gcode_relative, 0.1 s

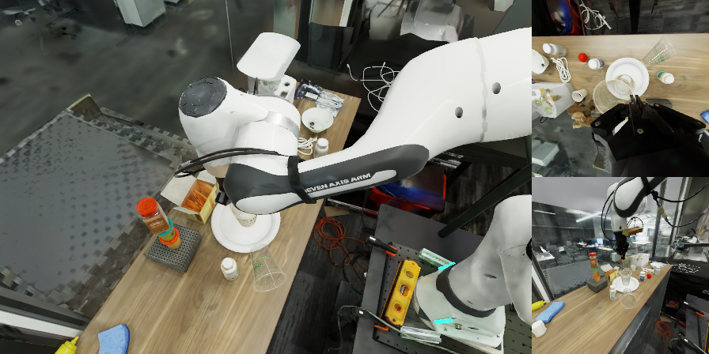R 598 57 246, 1 -18 -98, -3 98 -18, 2. Camera 387 364 835, 23 -52 -82, -91 -41 0

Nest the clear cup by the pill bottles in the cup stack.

G91 G1 X-0.1 Y0.6 Z0.0 A0.0 B0.0 C0.0 S0.0
